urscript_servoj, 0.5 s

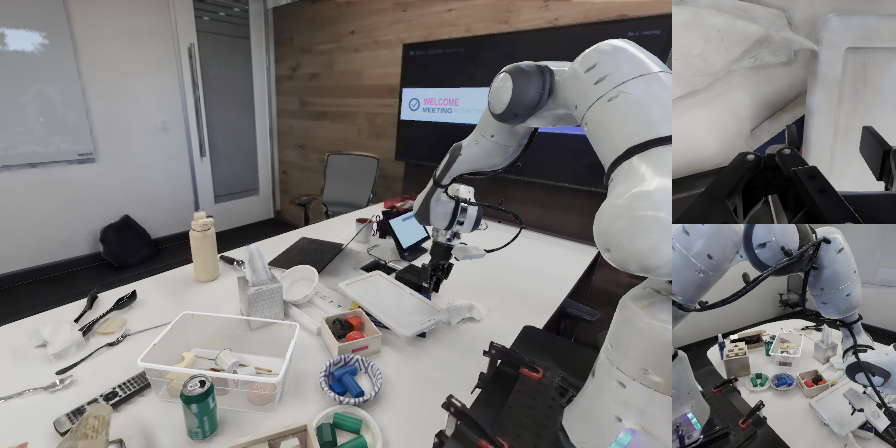R joints -39 49 -1 -104 20 148 -47, 476 -364 94, 4 19 -98, 19 96 20, 49. Camera 79 545 657, 63 -70 -35, -74 -68 3
servoj([-0.6851, 0.8600, -0.0101, -1.8195, 0.3519, 2.5762, -0.8252])
rq_move(114)

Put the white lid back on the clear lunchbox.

servoj([-0.6946, 0.9537, 0.0150, -1.7682, 0.3697, 2.6380, -0.8285])
rq_move(115)
